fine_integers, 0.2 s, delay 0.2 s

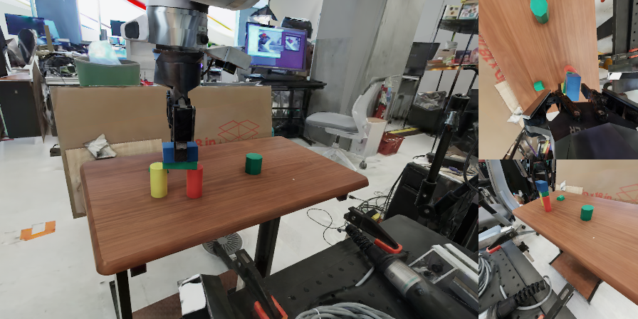R 537 175 94, 0 0 -100, -98 20 0, 48. Camera 116 310 274, 78 -49 -40, -50 -86 9
53673,17521,9385,19857,-24303,-13,4847

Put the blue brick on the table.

53509,17365,9676,19889,-24307,9,4845
